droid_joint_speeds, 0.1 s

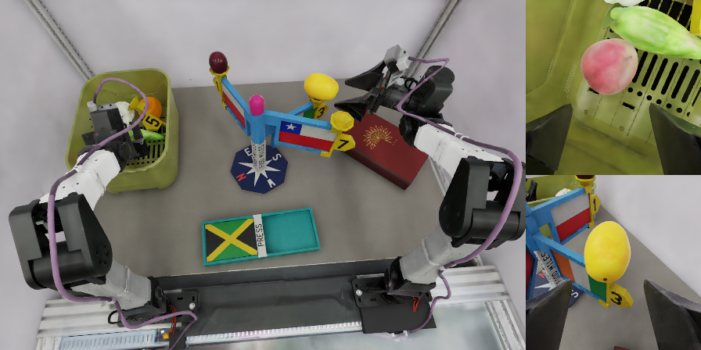R joints -9 102 68 35 -69 0, 468 -216 267, 49 87 1, 87 -49 0, 83. L joints 8 98 65 -13 -19 -4, 422 423 113, 60 43 -68, 42 -89 -19, 88. Camera -33 32 816, 45 -3 -89, -7 -100 -1

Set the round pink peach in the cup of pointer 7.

[0.00, 0.00, 0.00, 0.00, 0.00, 0.00, 0.07, 0.08, 0.16, -0.04, 0.21, 0.05, 0.06, 0.00]
